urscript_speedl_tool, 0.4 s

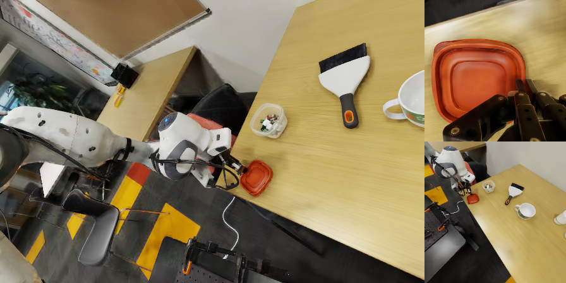R -404 609 419, 0 100 -1, -64 1 77, 6. Camera 631, -54 59 60, 74 67 0

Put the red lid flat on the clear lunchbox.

speedl(in_tool([0.000, 0.000, -0.001, 0.01, 0.01, 0.01]), a=5)
rq_move(255)
